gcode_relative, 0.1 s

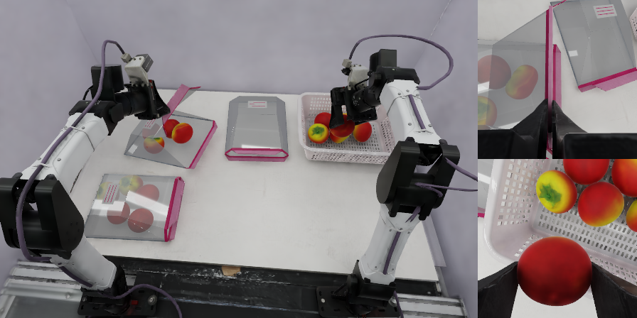R 465 -317 175, 47 25 -85, 25 -96 -14, 71. L 465 202 242, 74 -45 -50, -34 -89 31, 3. Camera -129 -27 838, 57 3 -82, 1 -100 -3

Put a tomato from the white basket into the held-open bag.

T1 G91 G1 X-1.7 Y13.3 Z-0.2 A0.4 B-0.7 C1.7 S35.1
T2 G91 G1 X0.0 Y0.0 Z0.0 A0.0 B0.0 C0.0 S0.0
